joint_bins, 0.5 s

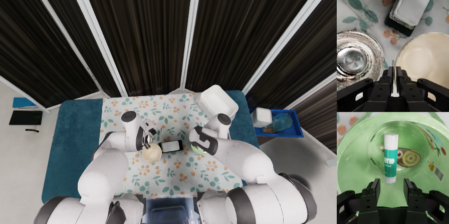R joints 5 -9 0 -162 23 148 9, 348 -191 103, -7 21 -98, -93 -37 -2, 34. L joints -2 -14 -13 -158 -19 136 11, 332 134 138, -16 -13 -98, -82 -54 21, 5. Camera 70 15 1187, 41 -2 -91, -4 -100 0

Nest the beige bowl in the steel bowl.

122 96 129 138 117 86 138 221 140 152 139 161 144 117 137 1
